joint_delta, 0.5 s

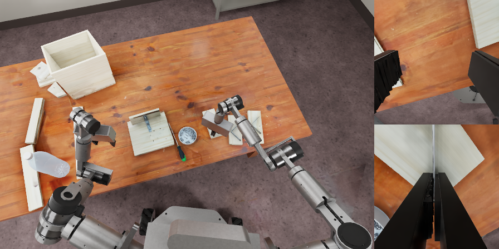R joints -17 95 81 -34 17 88 56, 488 -60 33, 0 0 -100, -40 -92 0, 2. L joints 38 82 -99 -111 -24 148 -31, 343 449 157, -1 0 -100, 1 -100 0, 72. Camera 52 52 1172, 38 3 -92, 10 -100 1

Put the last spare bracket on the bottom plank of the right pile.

R500500500499500500500511
